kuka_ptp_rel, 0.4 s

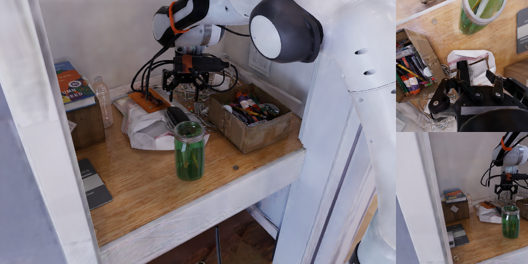R joints 14 37 -23 -90 23 124 8, 704 -27 167, 3 11 -99, 40 91 11, 78. Camera -81 509 756, 64 -48 -60, -60 -80 0

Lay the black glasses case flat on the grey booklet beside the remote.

PTP_REL {A1 -0.05, A2 2.85, A3 0.16, A4 0.31, A5 -1.04, A6 6.73, A7 -2.99}
GRIP(87.5)
